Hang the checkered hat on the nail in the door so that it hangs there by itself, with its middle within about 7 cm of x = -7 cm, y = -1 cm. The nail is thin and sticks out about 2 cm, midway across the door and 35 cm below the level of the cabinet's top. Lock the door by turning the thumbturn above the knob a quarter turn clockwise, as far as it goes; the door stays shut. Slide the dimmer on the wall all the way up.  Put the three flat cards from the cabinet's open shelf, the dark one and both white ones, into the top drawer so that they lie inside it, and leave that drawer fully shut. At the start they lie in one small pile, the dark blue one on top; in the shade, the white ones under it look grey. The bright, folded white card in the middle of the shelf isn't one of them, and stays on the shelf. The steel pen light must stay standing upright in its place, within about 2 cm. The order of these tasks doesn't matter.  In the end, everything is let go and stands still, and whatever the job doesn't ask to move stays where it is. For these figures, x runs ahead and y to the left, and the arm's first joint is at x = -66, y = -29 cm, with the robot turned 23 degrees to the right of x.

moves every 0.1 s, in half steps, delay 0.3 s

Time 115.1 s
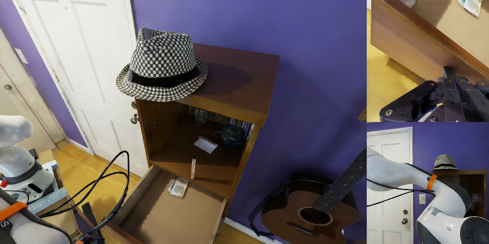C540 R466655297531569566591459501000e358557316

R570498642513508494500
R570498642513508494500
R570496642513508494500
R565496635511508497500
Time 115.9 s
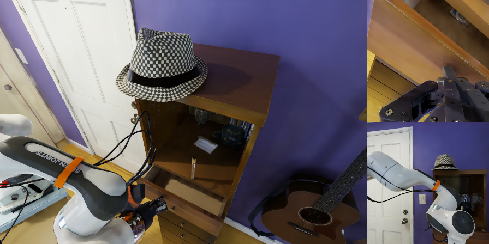C540 R484655334535559573588452497000e364556322

R535504562505508503500
R534506557505508503500
R533506553505508503500
R528506544505508503500
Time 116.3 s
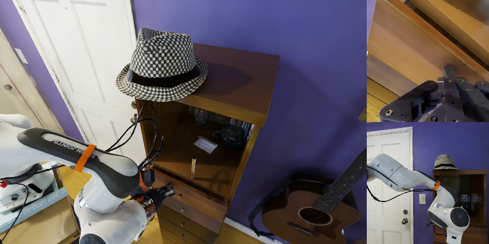C540 R488654343535558573588452497000e366557324

R524504537505508503500
R524504537505508503500
R524504537505508503500
R524504537505508503500
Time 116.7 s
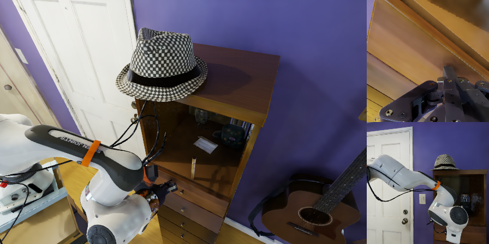C540 R490655345535558573588452496000e367556326

R524504537505508503500
R524504537505508503500
R524504537505508503500
R524504537505508503500
R524504537505508503500
R524504537505508503500e524494537
R524504537505508503500e533488563
R522502539504506501500e543482589
R520496540
R516490541e522488554
R516490541e525490555
R516490541e525490555
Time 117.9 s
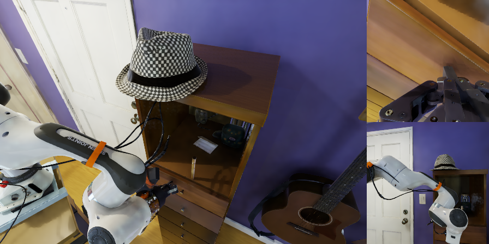C540 R490656344536559572588453494000e370556330

R516490541
R516490541
R516490541505500496500
R516490541508500498500
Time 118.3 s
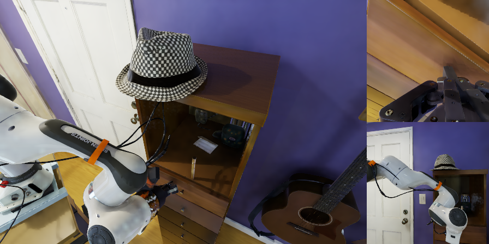C540 R490656344537560571588454493000e371555333

R516490541508500498500
R516490541508500498500
R514488533501498496500
R512488526496498495500
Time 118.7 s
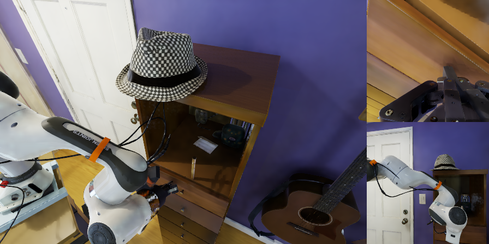C540 R490656344537560571588454494000e371554335

R501482496481494491514
R491476463466492489500
R475456422445484485508
R460442387432480483500
R443420367428472482500
R433404361427468480505
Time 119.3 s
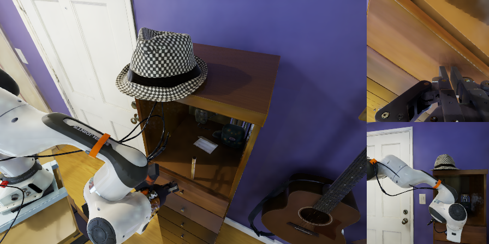C540 R491654341536566566586449504014e369552337

R432388372432460481511
R435376386435456480509
R439364408442450480509
R441356422447444483505
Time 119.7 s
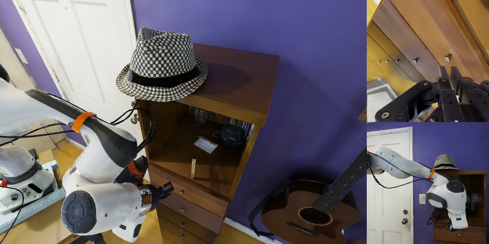C540 R485637320535583542575448540019e361544342

R445348435451440481511
R451342442454438480506
R458340452456434478510
R462338457458432477505
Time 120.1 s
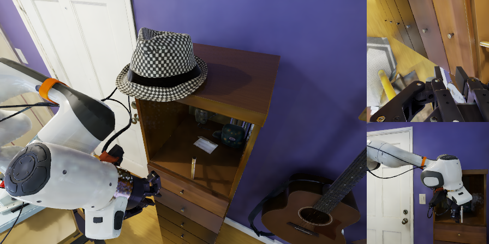C540 R480618311535589530558455568026e352538347

R467340468457432475511
R469342474457432475505
R472344483457432475507
R474346489457432475500
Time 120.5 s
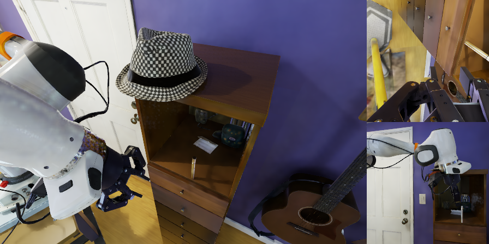C540 R475589307539589522521468592040e344534351

R478348496457432473500
R482350501455434474500
R484354509455434474500
R484356515453434474500
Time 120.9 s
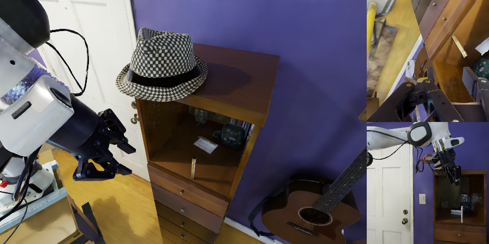C540 R472568308544588518489485598044e340532354

R487358525451436475500
R491360534449436476500
R493362546448436478500
R495366554446436479500
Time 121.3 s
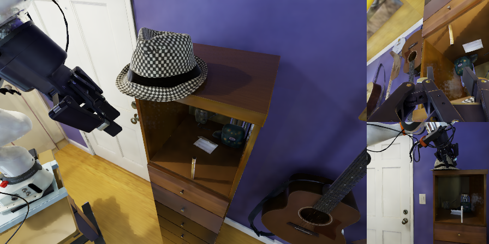C540 R470545312552584515457510590044e337531357

R497374568444438481500
R498380578445438483500
R500398596443438486500
R502414610444436488500
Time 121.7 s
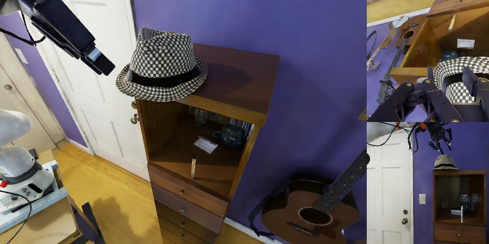C540 R468524323558581511435537566044e336531359

R505450622445438491500
R505480630446438495500
R507510613454446499500
R505528593460454499500
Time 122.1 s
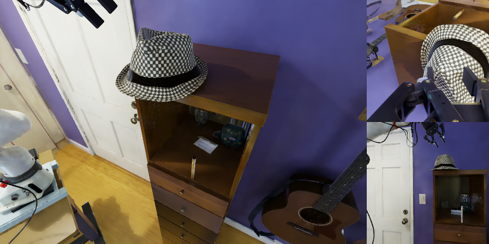C540 R468509345560579508422557525044e336531363

R503534553471468500500
R502532522479480500500
R506520498485490498500
R507512488491496497500
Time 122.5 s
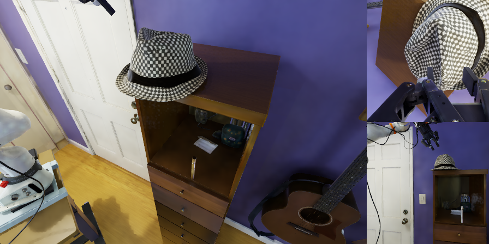C540 R468510362558581509419558498044e335530365

R507506483493498496500
R507504483494500495500
R507504483494500495500
R509504483494500495500
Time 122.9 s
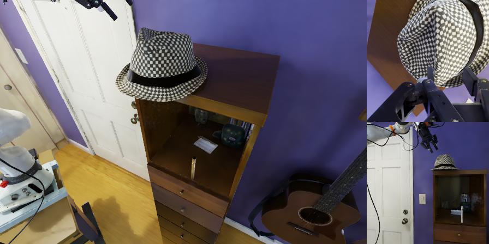C540 R467513364557582509418557492044e334530367

R506504484
R502502485
R499500490
R498498492
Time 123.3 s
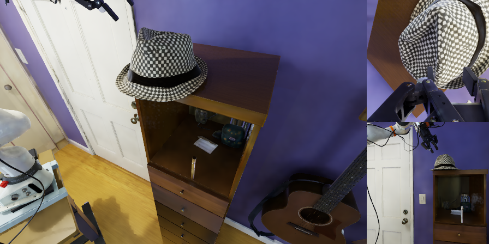C540 R468513363558581508419558491044e333530367

hold
hold
hold
hold
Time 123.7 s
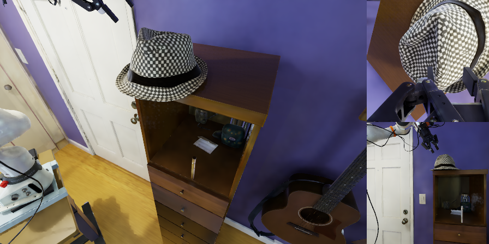C540 R468513361558581506420559491044e333530367

hold
R516522499501498502500
R529544500501494502500
R538556501
R541556504
R540552509
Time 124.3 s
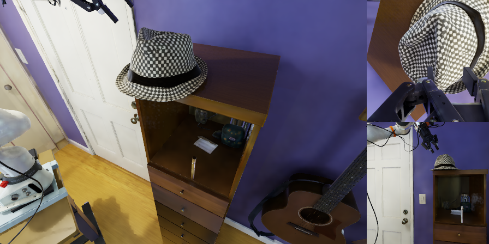C540 R470516361558581506419558489044e333530367

R538546514
R526530517
R518516518
R511504516503498497460
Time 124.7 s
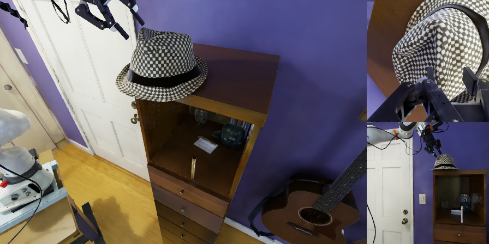C540 R475524360557582506419558489044e333530367

R507498517503498497460
R505498517504498499460
R503498518504498499468
R503498516504498499478
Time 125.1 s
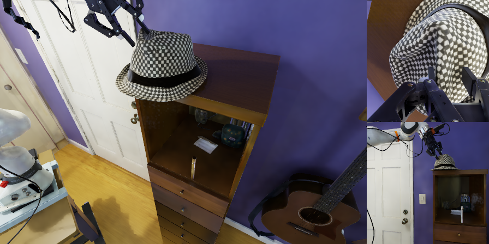C540 R476525360558581506419558489032e333530367

R502498514504498499485
R501498510502498499486
R501498504502500499486
hold
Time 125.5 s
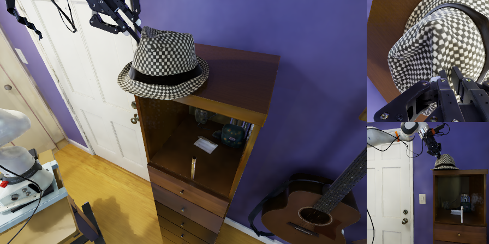C540 R476526362558581507420558488014e333530367

hold
hold
hold
R484478503
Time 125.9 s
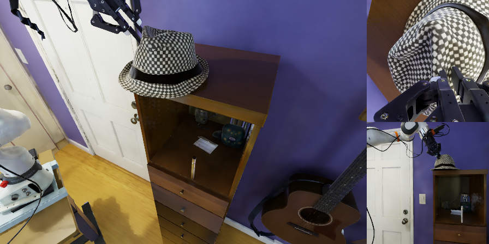C540 R477525362558581508420559489014e333530367

R466458506
R449440511
R434428511
R447446505
R465468500
R484488494504502505490
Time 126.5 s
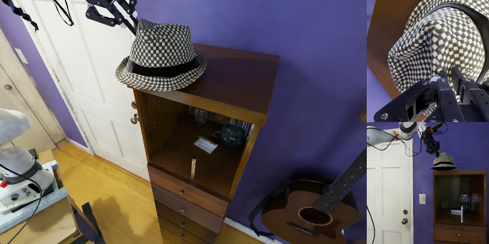C540 R471518364560580508421560487014e331530368

R494500493504502505490
R495502491504502505490
R498500492504502505490
R498498494
